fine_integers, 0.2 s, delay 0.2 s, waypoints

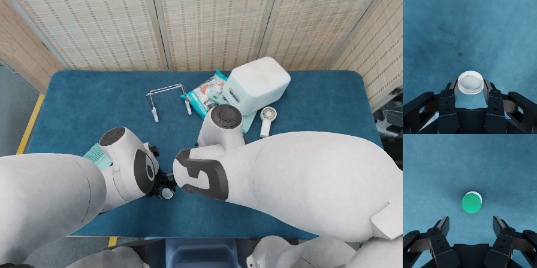R 335 -46 88, -1 15 -99, -99 -15 -2, 65. L 236 95 49, -30 -25 -92, 31 -94 15, 37. Camera 118 -34 864, 37 -1 -93, -7 -100 -2
33535,-4608,8842,-22916,19766,1557,6519,23601,9524,4937,28619,4112,-5030,3672

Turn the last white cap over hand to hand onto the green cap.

33553,-4316,12867,-21264,18286,3621,6470,25502,9837,7793,26586,1894,-4220,0
